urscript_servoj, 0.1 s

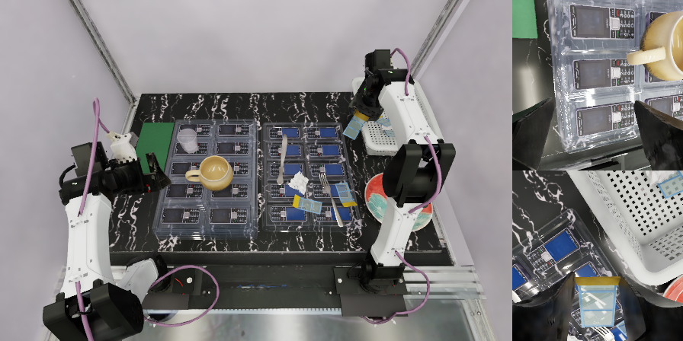R joints 0 119 116 -56 15 31, 494 -329 184, 51 -26 -82, -55 -83 -7, 43. L joints 21 58 52 -49 28 7, 242 316 180, 65 -27 -71, -4 -95 32, 84. Camera -122 9 856, 51 2 -86, 1 -100 -2
servoj([0.0073, 2.0812, 2.0285, -0.9775, 0.2686, 0.5339]) # right
rq_move(123) # right
servoj([0.3676, 1.0094, 0.9092, -0.8532, 0.4958, 0.1189]) # left
rq_move(0) # left

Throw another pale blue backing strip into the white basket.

servoj([-0.0717, 2.0640, 2.0095, -0.8183, 0.2245, 0.3921]) # right
rq_move(136) # right
